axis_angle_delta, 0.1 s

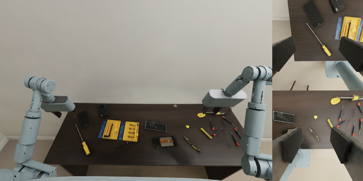R 471 -395 305, 22 0 -98, 0 -100 0, 53. L 468 402 257, 21 -1 -98, 0 -100 1, 88. Base. Head 0 43. Camera 23 -1 873, 73 1 -68, 2 -100 0

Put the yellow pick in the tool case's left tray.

right position: 0.0 0.0 0.0; gripper: 5.2
left position: 0.0 0.0 0.0; gripper: 8.7
base: 1.0 0.3 0.0
